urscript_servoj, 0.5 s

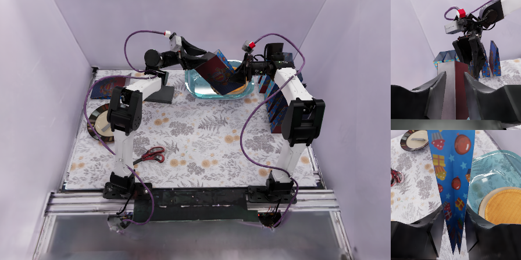R joints 4 112 97 -28 -66 -29, 454 -125 239, 24 93 -29, 94 -30 -17, 29. L joints -17 123 93 71 64 -24, 460 -1 343, 6 -96 28, -96 -13 -24, 31. Camera -220 27 942, 49 0 -87, 2 -100 1
servoj([0.0683, 1.9492, 1.6991, -0.4904, -1.1461, -0.5079]) # right
rq_move(175) # right
servoj([-0.2964, 2.1494, 1.6309, 1.2436, 1.1256, -0.4239]) # left
rq_move(168) # left

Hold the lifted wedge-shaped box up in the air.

servoj([0.0680, 1.9439, 1.6951, -0.4880, -1.1515, -0.5086]) # right
rq_move(255) # right
servoj([-0.1786, 2.0706, 1.5255, 1.3136, 1.2368, -0.5232]) # left
rq_move(165) # left
